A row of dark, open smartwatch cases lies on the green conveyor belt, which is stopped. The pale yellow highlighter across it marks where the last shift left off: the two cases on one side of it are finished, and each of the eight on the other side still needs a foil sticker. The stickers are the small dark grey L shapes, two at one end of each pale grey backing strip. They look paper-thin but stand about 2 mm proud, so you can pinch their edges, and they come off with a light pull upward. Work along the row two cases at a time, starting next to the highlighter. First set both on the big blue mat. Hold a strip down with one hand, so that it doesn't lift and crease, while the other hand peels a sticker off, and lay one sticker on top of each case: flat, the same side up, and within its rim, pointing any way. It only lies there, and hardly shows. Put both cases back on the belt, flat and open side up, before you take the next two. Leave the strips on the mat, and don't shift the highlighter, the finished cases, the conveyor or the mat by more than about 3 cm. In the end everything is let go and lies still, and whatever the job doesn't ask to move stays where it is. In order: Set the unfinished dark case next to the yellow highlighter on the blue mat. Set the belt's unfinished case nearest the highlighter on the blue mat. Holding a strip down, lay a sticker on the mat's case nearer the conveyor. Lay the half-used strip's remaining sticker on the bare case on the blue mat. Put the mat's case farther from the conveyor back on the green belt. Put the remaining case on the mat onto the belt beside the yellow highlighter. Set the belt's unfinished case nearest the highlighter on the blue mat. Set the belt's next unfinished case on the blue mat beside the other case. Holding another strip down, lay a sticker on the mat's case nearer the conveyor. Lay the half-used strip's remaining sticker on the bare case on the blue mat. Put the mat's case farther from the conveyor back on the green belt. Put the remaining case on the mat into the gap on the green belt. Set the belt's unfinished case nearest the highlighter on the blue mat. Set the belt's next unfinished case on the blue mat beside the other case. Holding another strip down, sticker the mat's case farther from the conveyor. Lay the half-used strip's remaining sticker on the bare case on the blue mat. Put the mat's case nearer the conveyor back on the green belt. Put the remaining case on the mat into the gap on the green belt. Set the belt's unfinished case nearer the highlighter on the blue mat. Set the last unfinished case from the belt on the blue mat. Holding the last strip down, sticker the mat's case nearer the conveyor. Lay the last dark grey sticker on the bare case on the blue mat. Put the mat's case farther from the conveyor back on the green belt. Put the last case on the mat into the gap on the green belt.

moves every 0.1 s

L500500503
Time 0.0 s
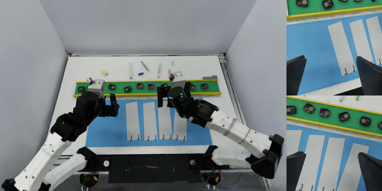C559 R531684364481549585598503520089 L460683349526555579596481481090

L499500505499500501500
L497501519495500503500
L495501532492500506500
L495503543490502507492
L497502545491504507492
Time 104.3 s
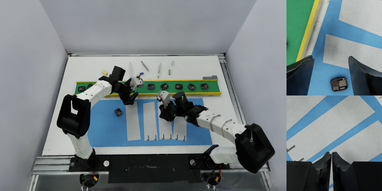C559 R523724354433566534555513582000 L484726382558579518536494407061

L540479536508513489500
L532481528507510491500
L532482526507511491500
L533481526506511490500
L540479534507513488500
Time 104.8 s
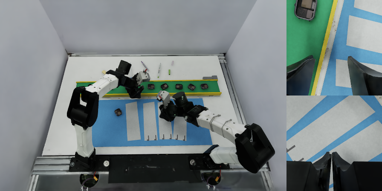C559 R523724354433566534555513582000 L496726393568572514525495403059

L531482525505510490500
L530483521504511491500
L530482520504511490500
L534480526504512490500
L527483518503510492500
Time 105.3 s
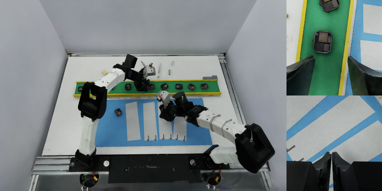C559 R523724354433566534555513582000 L506725403576565509515497401059

L522489511501509493500
L517491506500508494500
L517490508501507494500
L513490507501506495500
L509491503501505497500
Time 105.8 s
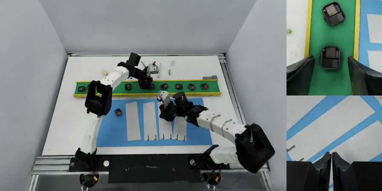C559 R523724354433566534555513582000 L513728408580560503507496400059

L505491500501504498500
L504492500502503498500
L503494500502502498500
L503495500502502498500
L503497500502502498500
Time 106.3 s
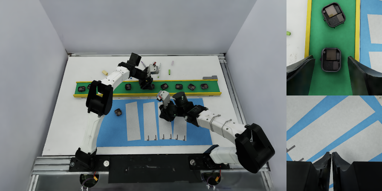C559 R523724354433566534555513582000 L514729408580559502505497400059

L502498500
L502498499
L502496499
L502495499
L502494500
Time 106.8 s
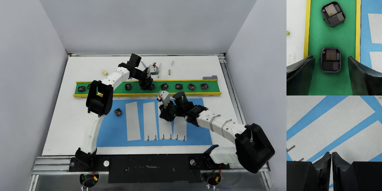C559 R523724354433566534555513582000 L514730408580559502505497400059

L502494500
L502494500
L502494500
L501495500
L501495501
